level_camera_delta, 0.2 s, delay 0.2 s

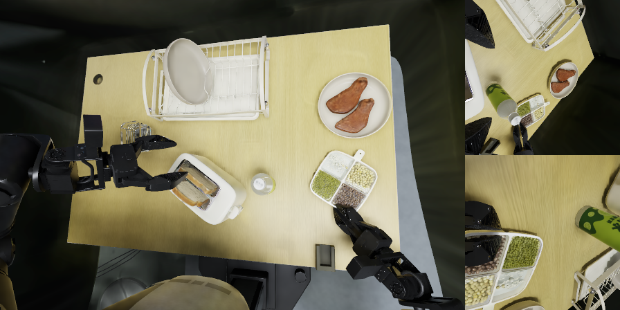R 136 829 -71, -48 62 62, 41 -47 78, 8. L -254 555 67, 74 65 17, 50 -36 -79, 92. Camera 852, -23 97 12, 97 23 0

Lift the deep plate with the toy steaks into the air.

R499494493498500499513 L500500500500500500499
